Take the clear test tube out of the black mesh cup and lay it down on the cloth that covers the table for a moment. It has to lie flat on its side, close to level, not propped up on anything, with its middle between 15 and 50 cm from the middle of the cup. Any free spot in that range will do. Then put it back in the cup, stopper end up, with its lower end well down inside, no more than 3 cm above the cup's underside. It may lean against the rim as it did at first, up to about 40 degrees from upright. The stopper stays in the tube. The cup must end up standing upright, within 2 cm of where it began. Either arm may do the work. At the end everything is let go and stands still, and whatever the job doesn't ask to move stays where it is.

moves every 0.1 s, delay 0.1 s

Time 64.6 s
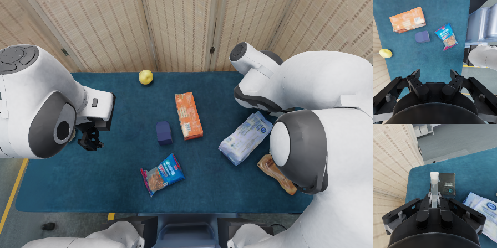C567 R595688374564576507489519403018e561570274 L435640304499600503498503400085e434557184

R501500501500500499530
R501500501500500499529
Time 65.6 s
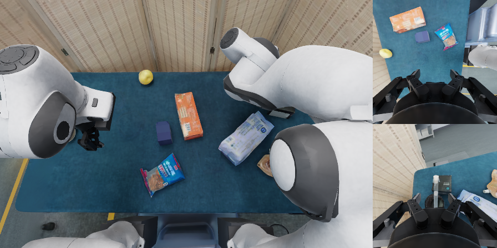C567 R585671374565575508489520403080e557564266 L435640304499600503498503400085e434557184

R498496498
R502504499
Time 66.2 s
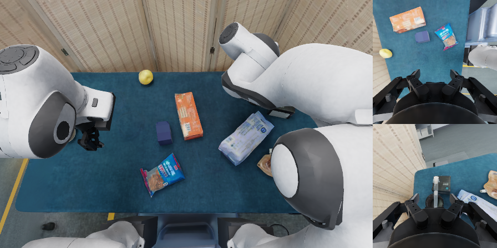C567 R584668374565576507488519403085e557563265 L435640304499600503498503400085e434557184

hold
hold
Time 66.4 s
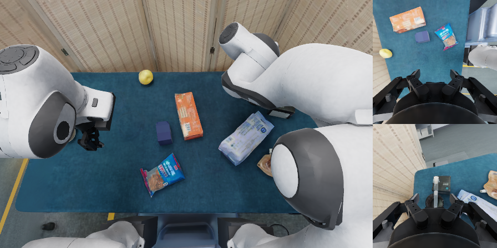C567 R584668374565576507489519403085e557563265 L435640304499600503498503400085e434557184

hold
hold
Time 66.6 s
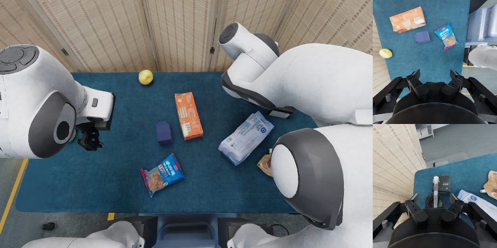C567 R584668373565576507488519403085e557563265 L435640304499600503498503400085e434557184

hold
hold
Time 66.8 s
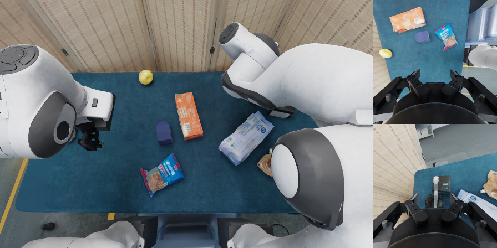C567 R584668373565576507488519403085e557563265 L435640304499600503498503400085e434557184

hold
hold
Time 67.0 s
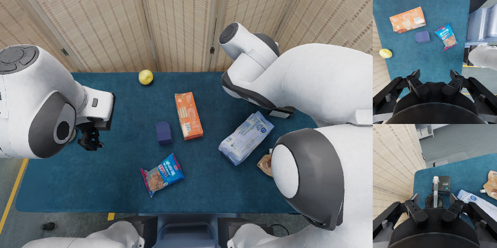C567 R584668373565576507488519402085e557563265 L435640304499600503498503400085e434557184

hold
hold
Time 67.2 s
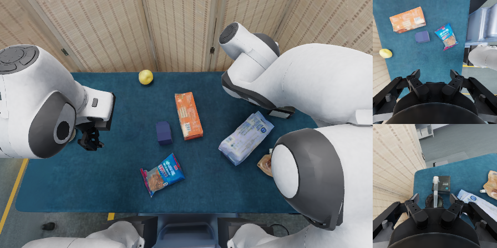C567 R584668373565576507488519402085e557563265 L435640304499600503498503400085e434557184

done
